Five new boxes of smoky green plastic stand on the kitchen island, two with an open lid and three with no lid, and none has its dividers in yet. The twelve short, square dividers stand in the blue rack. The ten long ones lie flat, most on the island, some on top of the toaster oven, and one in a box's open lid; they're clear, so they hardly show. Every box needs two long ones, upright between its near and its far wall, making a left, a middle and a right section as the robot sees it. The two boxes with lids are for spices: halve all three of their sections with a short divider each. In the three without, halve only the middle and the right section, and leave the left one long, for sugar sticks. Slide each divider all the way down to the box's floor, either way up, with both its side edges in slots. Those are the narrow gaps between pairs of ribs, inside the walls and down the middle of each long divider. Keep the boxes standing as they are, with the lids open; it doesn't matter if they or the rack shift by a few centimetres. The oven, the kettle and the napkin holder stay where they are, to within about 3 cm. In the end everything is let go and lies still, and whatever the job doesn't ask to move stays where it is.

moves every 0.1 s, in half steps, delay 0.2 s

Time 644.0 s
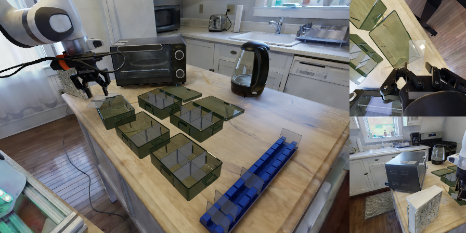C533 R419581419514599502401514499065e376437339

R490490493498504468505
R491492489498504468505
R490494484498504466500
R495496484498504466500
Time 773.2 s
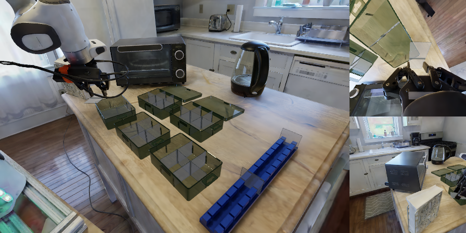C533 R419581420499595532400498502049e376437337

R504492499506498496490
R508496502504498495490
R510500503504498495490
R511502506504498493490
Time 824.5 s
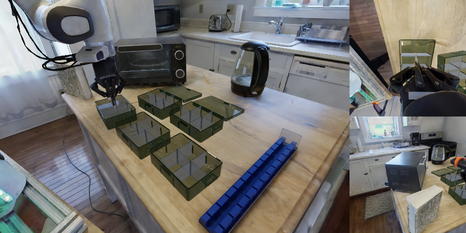C533 R438582403499600498584502554002e382437338

R498506499
R498504499
hold
hold
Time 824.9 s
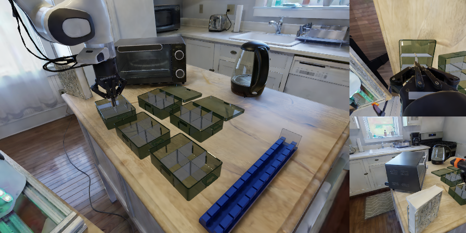C533 R438583403499600498584502554002e383438338

R501506498
R501510498
R499514497
R498518499
R498518499
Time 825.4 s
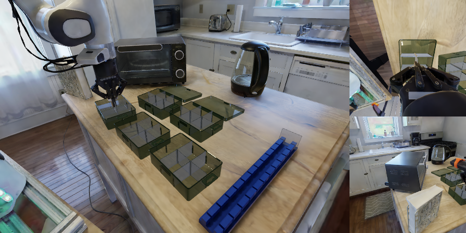C533 R438584403499600498584502554002e385438339

R498518499
R500514500
R500510500
R499506502502500501520
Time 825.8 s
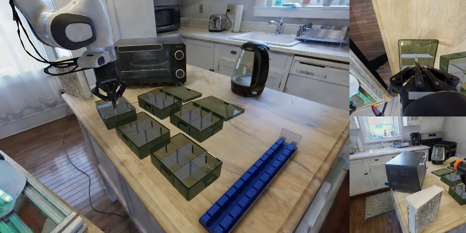C533 R438586403499600498584502554002e387438339

R499504502502500501520
R500502500500500500517
R499500497500500500508
hold
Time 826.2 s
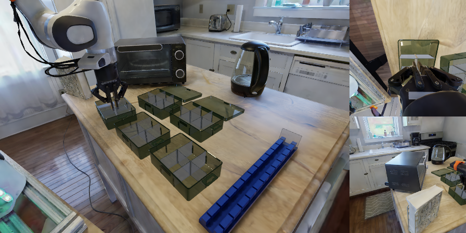C533 R438587403499600499584501554022e388438339

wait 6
R500486500
R500474500
R503440499
R504410495
R527406488
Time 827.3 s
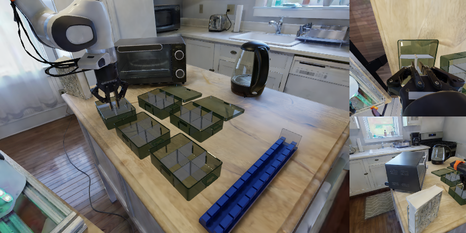C533 R438586403499600500585501553022e385438339

R550410481497494497500
R548434480496494499500
R559460475497494503500
R568478471496494505500
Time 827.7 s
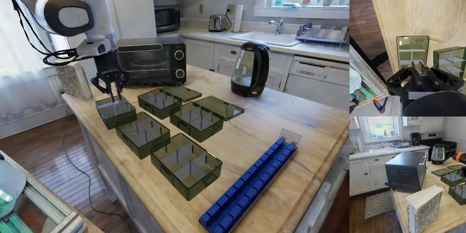C533 R444574401502600499585499553022e377437337

R583488466496494505500
R567494475496494505500
R570500478498494508500
R574502480498492508500
